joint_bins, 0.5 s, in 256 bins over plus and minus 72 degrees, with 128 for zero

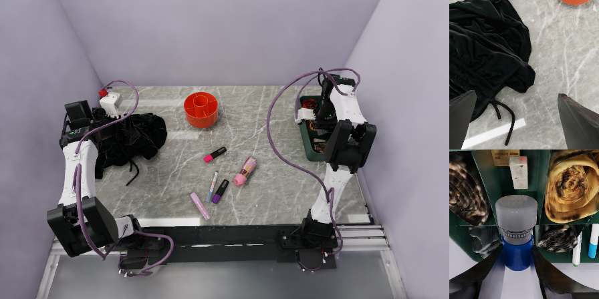R joints -11 122 110 -77 7 -101, 407 -434 122, -1 -11 -99, 100 1 -1, 27. L joints 18 73 62 -35 33 20, 332 335 217, 73 -33 -60, -32 -94 12, 86. Camera -175 11 956, 50 -2 -86, -1 -100 2

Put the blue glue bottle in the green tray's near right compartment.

129 128 117 140 128 129 0 128 128 128 128 128 128 255
